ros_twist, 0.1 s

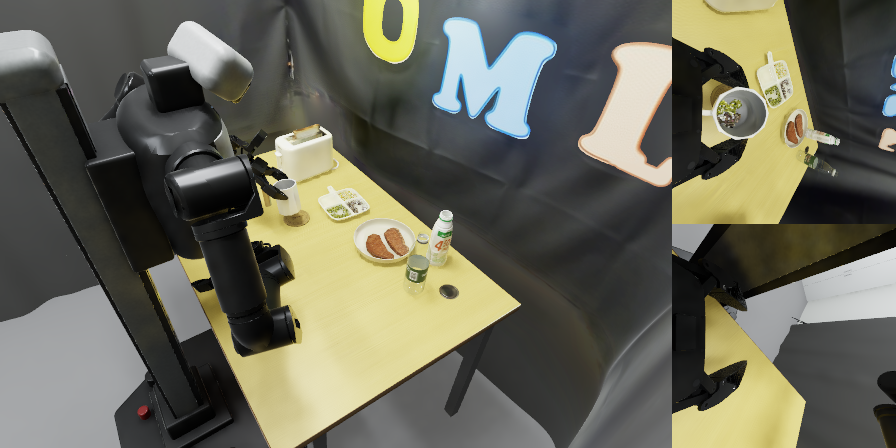R -24 106 47, -62 64 -45, 71 70 0, 92. L 356 220 132, 60 -54 -58, -60 -79 11, 80. Camera -121 -832 962, 41 64 -65, 85 -53 0

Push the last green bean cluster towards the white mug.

right_twist: {linear: {x: 0.000, y: 0.000, z: 0.000}, angular: {x: 0.00, y: 0.00, z: 0.00}}
right_gripper: {position: 0.092}
left_twist: {linear: {x: 0.099, y: -0.026, z: -0.067}, angular: {x: 0.39, y: 0.08, z: -0.10}}
left_gripper: {position: 0.039}
